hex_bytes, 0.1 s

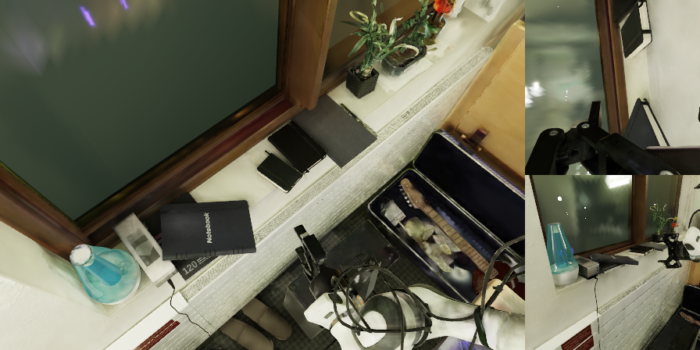R 79 874 285, -42 24 88, 9 97 -23, 88. Camera 944, 0 89 46, 100 0 0

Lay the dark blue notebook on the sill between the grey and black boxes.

78181C7DC8197967D1007
